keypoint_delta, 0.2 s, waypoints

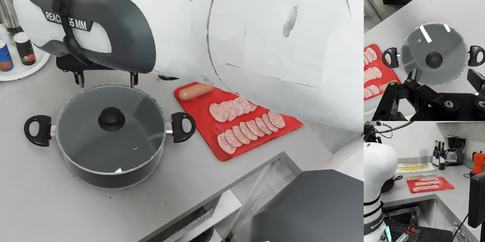R -80 567 473, 0 100 -1, -100 0 -7, 87. Camera 857, 9 81 57, 99 -10 0

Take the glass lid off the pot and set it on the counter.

R500503501496500499505500500
